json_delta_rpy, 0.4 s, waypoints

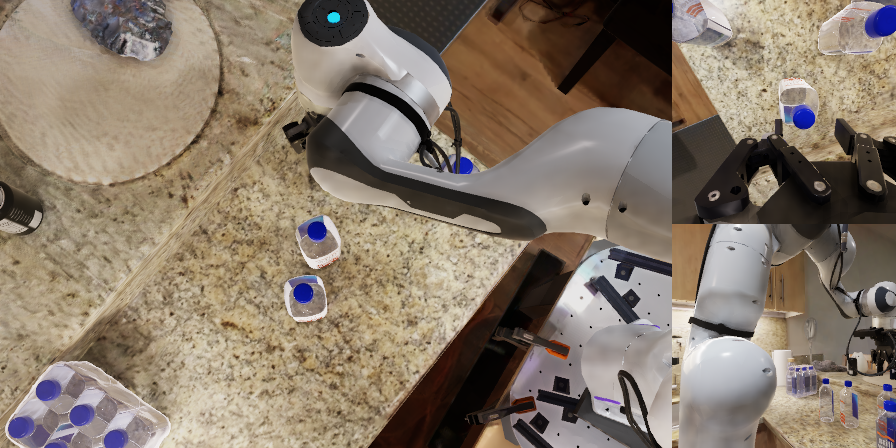R 604 -22 216, -1 1 -100, 50 87 0, 60. Camera 425 246 1150, 11 -17 -98, -85 -53 0

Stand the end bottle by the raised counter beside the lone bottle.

{"arm": {"position": {"x": 3.5, "y": -1.0, "z": -49.5}, "rotation": {"roll": -0.4, "pitch": -0.2, "yaw": -0.2}}}
